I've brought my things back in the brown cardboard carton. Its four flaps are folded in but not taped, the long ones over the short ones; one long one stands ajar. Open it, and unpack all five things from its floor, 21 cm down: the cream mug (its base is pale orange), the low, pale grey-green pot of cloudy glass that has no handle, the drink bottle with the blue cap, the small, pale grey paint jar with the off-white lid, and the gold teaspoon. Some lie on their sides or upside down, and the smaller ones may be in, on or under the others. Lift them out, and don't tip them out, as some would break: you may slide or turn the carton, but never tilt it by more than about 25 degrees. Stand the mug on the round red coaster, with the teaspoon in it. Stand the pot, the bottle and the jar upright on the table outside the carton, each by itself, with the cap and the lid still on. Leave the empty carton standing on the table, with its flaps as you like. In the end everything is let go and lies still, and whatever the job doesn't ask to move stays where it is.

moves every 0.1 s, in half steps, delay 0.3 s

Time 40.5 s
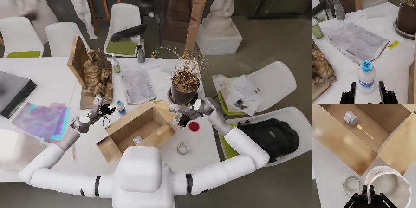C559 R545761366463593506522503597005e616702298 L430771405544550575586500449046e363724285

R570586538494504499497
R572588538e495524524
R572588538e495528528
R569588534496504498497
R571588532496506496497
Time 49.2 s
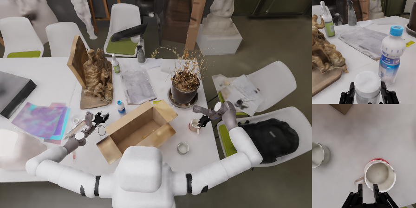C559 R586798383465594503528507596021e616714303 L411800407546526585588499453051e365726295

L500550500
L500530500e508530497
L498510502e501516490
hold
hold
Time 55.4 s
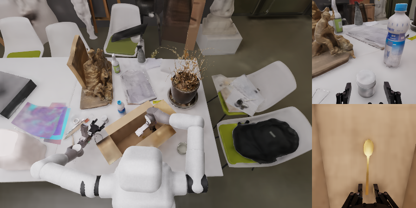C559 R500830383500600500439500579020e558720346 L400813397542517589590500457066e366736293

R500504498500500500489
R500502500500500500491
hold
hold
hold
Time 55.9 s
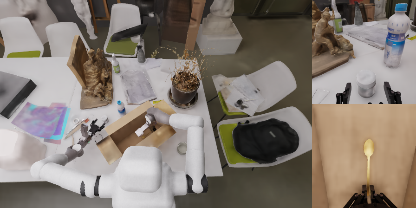C559 R500831383500600500439500579005e558720346 L400813397542517589590500457066e366736293

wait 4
R502474498
R502448498502500500496
R503408506517498496496
R507386509531496493496
R507374507537492494496e542420480
R511372505537490492496e541426476
R512374501537488494496
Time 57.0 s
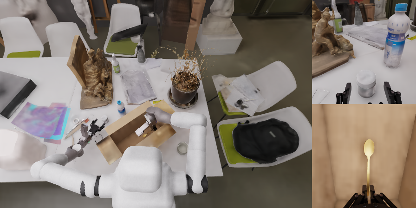C559 R501820383503600507438496579005e561713345 L400813397542517589590500457066e366736293

R514374502537486494496
R526376505539484494496
R534378506541482496496
R557394514538480498496e583452437
R576406526536480500496e600474428
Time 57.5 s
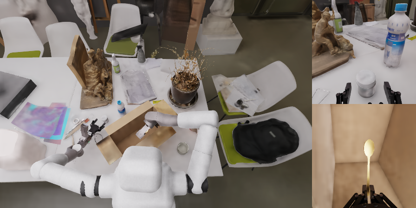C559 R505790384507592539430477568005e571694338 L400813397542517589590500457066e366736293

R589422530528484499496
R591426532524486499496
R597430531521486496496
R600434527517486494496e605550407
R606454524517484492496e607586407
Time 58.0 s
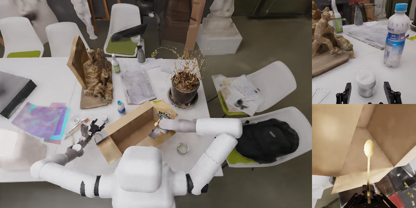C559 R522768389500576565419462545005e591685322 L400813397542517589590500457066e366736293

R610476520517482492496
R610510510515478488496
R608526510520476486496e560636390
R605546497518472484496e543652380
R610562488516472484496
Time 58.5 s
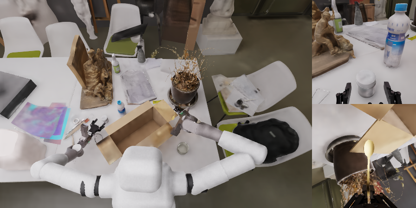C559 R548758396494565576409466522005e614700298 L400813397542517589590500457066e366736293

R606574487518474480496
R597580492523474476496
R583590499523476476496
R574594506520482478496e501478490
R546592503512490485496e507458525
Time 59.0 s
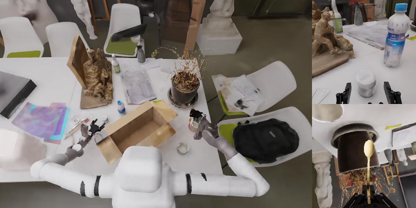C559 R572769397482551584402484489005e622727272 L400813397542517589590500457066e366736293

R519594496501494492496
R503586494
R500578496
R500572498
R498568498
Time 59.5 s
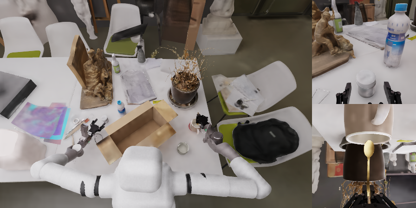C559 R585789398478541588403500476005e622725272 L400813397542517589590500457066e366736293

R498548498
R498532498
R500512500e500510502
Re501510494
R502504496
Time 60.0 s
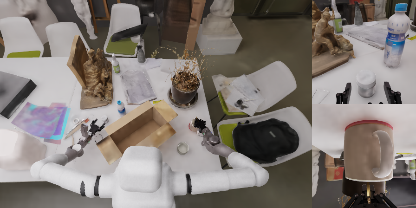C559 R585804398478542588403500475005e622722283 L400813397542517589590500457066e366736293

R500504496
hold
R502496502
hold
hold
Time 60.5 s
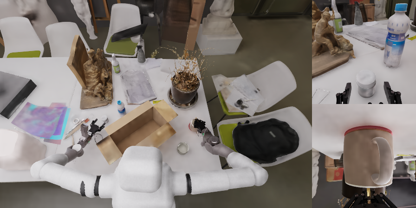C559 R585806397478542588403500475005e621723284 L400813397542517589590500457066e366736293

hold
hold
hold
R500500500500500500517
R500500500500500500517
R500500500500500500514
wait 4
R503492486
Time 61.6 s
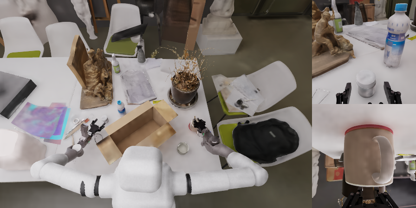C559 R585805398478542588403500475021e621723284 L400813397542517589590500457066e366736293

R507486471
R508468461
R509452457
R511434457
R511428455
R507450475e492488447
R503480492e497488488
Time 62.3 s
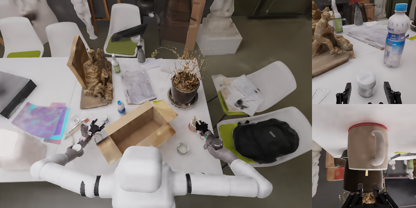C559 R587801390478543587403500475021e622723272 L400813397542517589590500457066e366736293

R494504495
R494504497
R494502499
R494502499
R496500500
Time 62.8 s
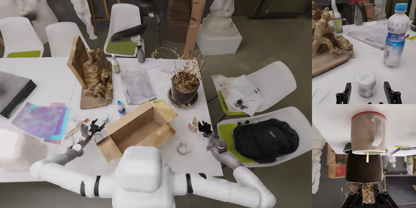C559 R589791385478542588403500476021e621722260 L400813397542517589590500457066e366736293

hold
hold
hold
hold
hold
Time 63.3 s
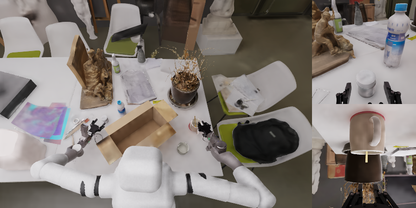C559 R588791385478542588403500475021e621722260 L400813397542517589590500457066e366736293

hold
hold
hold
hold
hold
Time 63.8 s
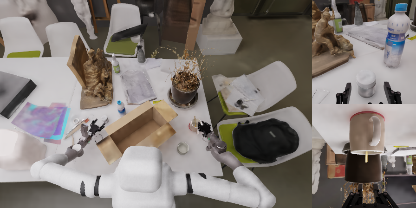C559 R588791385478542588403500475021e621722260 L400813397542517589590500457066e366736293

hold
hold
hold
hold
hold
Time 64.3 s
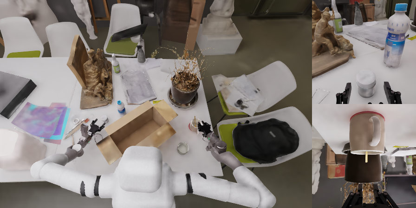C559 R588791385478542588403500475021e621722260 L400813397542517589590500457066e366736293

done
